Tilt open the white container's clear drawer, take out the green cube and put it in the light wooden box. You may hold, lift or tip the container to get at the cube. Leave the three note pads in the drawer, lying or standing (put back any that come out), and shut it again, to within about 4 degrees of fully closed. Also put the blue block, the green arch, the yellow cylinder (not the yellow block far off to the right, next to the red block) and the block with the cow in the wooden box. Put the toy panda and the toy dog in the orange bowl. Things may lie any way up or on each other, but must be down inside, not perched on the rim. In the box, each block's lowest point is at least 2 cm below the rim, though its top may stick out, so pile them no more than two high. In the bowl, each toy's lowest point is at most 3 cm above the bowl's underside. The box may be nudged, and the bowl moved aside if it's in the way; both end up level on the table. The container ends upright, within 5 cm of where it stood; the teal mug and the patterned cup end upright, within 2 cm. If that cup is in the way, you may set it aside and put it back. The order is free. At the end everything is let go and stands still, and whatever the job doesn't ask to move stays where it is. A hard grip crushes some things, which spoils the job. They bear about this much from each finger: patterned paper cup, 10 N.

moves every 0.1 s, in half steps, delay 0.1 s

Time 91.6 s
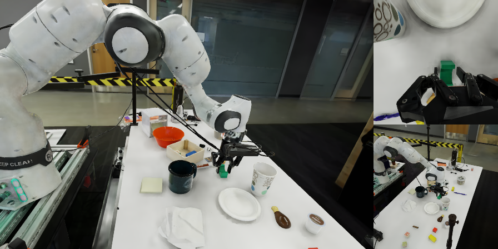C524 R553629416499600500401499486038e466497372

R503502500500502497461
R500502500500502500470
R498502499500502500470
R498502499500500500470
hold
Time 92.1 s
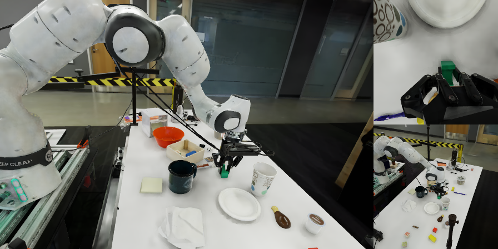C524 R554629416500600500401500487030e466497373

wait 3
R498478499
R497456500
R497424500
R496392499
R490384497
R481388496
R472420494501500508490
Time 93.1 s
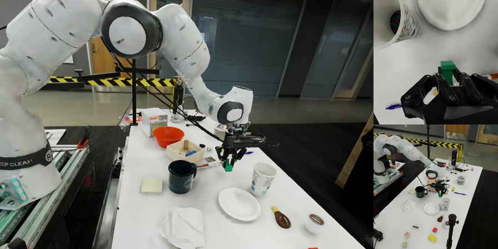C524 R557617417504600499401503486030e464492372

R468450496501502508490
R467472498503500510490
R470482500504500508490
R473482500504500508490
R476478502504502508490
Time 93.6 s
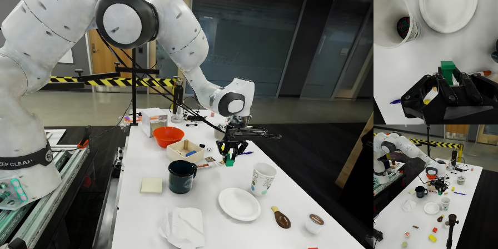C524 R556613416502600499401502487030e462488372

R480478500502500507490
R486480499
R491488498
R496496499
hold
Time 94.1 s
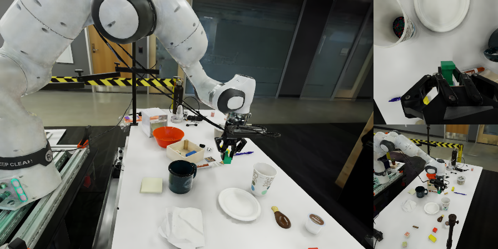C524 R553610416500600500401500487030e461486371

R503506500
R503506500
R504504501
R504504501
R506504502
R506504502
R506504502
R506504502
R506504502
R506504502
R506504502
R506502502
R506502502
R504502501
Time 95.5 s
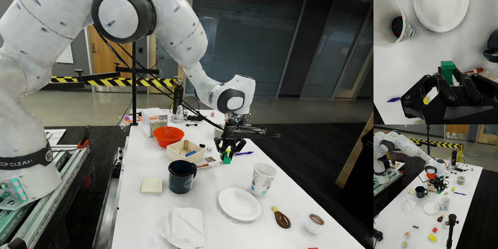C524 R553611416499600500401499487030e461486371

hold
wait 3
R486494512500508500490
R471490523500518500490
R447486541498532499490
R426480552498542499490
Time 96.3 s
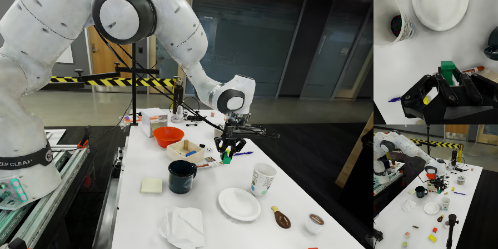C524 R552611419499600501400499492030e460485372

R433478537498534499490
R426472530497538498490
R421470526497542498490
R433472513497536498490
R426474520497538498490
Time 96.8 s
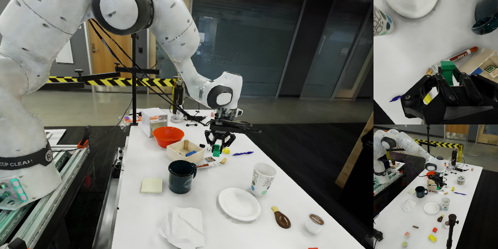C524 R543610429499600502401499512030e457481376

R419474525497544498490
R432478517496536499490
R425478521496538499490
R421478526497544498490
R434482516497536498490
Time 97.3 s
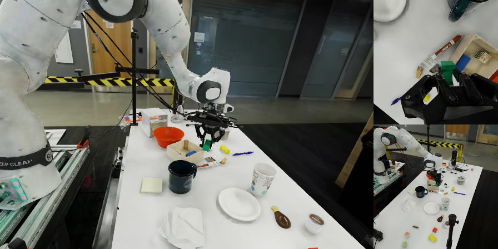C524 R531608437499600501406498535030e452476380

R427482521497540498490
R422484524497544498490
R436484515497536498490
R430486520497538498490
R425486524497544498490
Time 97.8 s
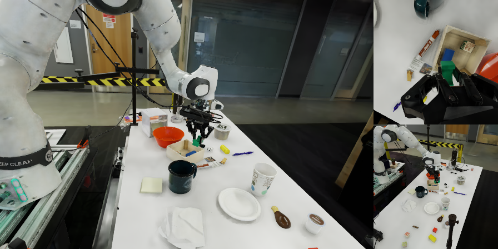C524 R521608445499600501415499553030e447473384

R438486514497536498490
R432498517497536498490
R431508519498540499490
R446536510498532499490
R461560499498522499490
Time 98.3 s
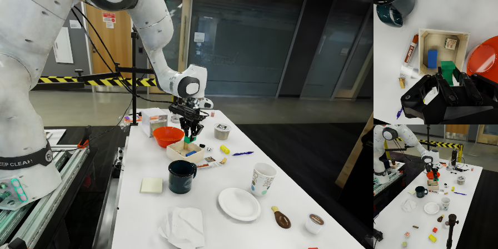C524 R511610452499600500428499570030e445472389

R478572489500514497490
R491580486500510497490
R495572486498506499490
R497558490
R499534494
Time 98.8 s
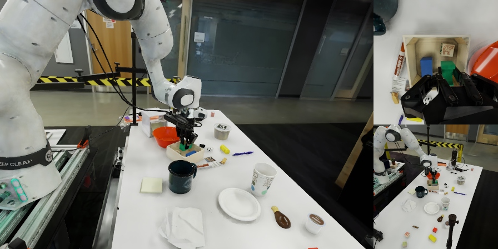C524 R508622451498600501431498572030e447476392

R504514498496504495490
R504502498496504495490
R502498497496504495490
R501498496498504496514
R502498494497504498513
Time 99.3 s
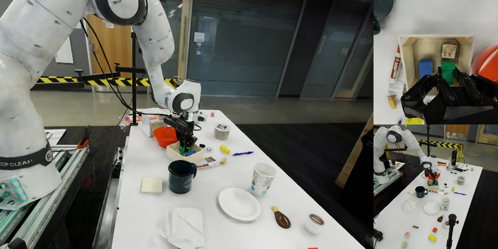C524 R508625451499600501431498573030e448478393

R500498493497502498513
R499498494498502499508
R498498496
R497498498
R497498498
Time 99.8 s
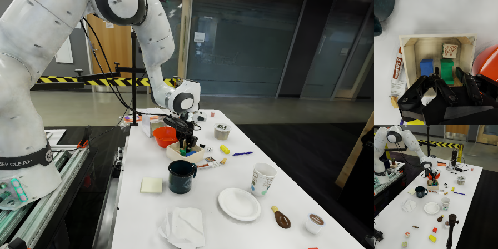C524 R508625451500600500433500574043e448477393

R497498498
R497498498
R497498498
R497498498
R497470498
R497442498
R515416504500488497514
R528400506500478497514
R546418509500464497512
R562442511500454497500
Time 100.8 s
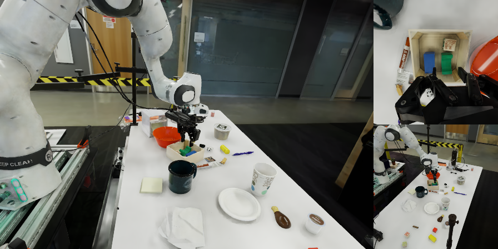C524 R512615452503600501429502570055e445474391

R573468512500450497500
R580486517501448498500
R583496522501446498500
R586504529501446498500
R589510531501446498500
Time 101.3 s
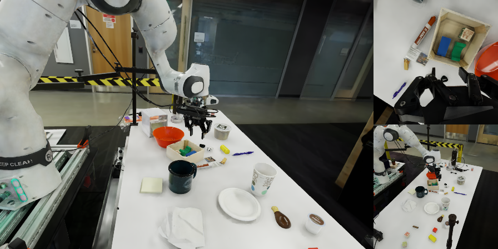C524 R524606454509600502412507546057e447474388

R591514532501446498500
R592516533501446498500
R592516533503446500500
R593518532504446498500
R593520532504448498500
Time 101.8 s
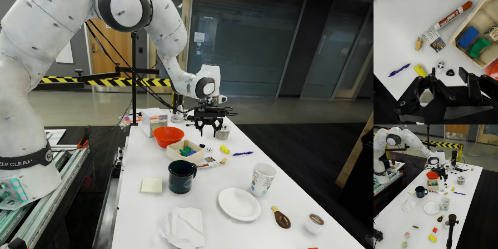C524 R540606458513599506401512512057e454483388

R595522530504448498500
R589524531504452498500
R573522526503462500500
R562522524504466501500
R555520520504470501500
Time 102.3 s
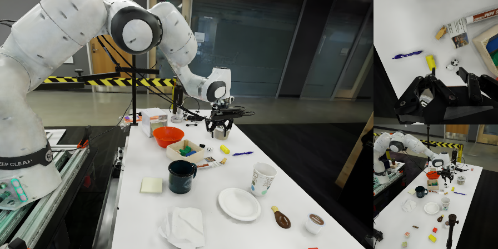C524 R553608462514599509402516485057e461493388

R550516517504474501500
R545514513503478502500
R537514510503482502500
R533514509503482502500
R531514508503484502500
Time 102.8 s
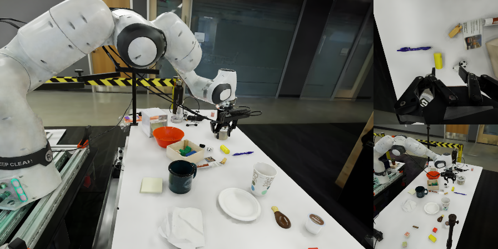C524 R559609464515598512405518473057e463499389

R530514507503484502500
R530512507503484502500
R524512505504488505500
R518512503504492505500
R513510502504494505500
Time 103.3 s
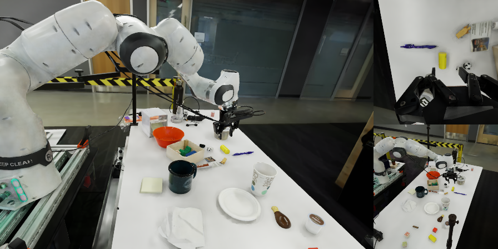C524 R563609465515598512407518467057e464503389

R512510501504496505500
R509510502504496505500
R507508500504496505500
R507508500
R506506499
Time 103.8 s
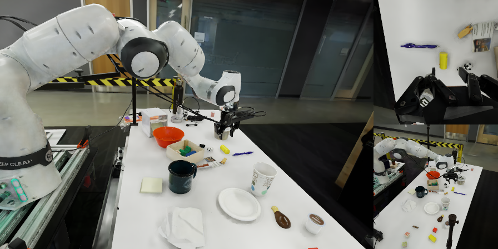C524 R563610465513598514408517466057e465505389

R503504502
hold
R496498505
R496496502
R497496500
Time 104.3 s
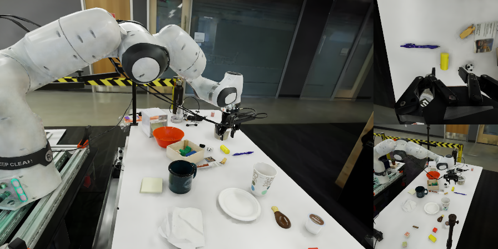C524 R564611465513598515408517466057e466507388

R497498498
R497498498
R497498498
R497498498
R497498498
R497498498
R497498498
R497498498
hold
R497498498
R498498496
R498498496
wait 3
